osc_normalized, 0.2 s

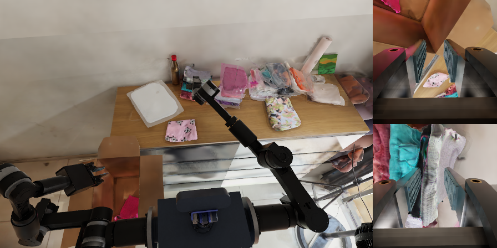R 767 -64 452, 83 -5 -56, 55 -14 83, 31. L 238 395 510, 44 -21 -87, 83 47 31, 23. Camera -86 49 1345, 54 -3 -84, -9 -100 -2

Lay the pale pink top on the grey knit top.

[-0.145, 0.009, 0.151, -0.002, 0.001, 0.001, 0.19, 0.000, 0.000, 0.000, 0.000, 0.000, 0.000, 0.40]
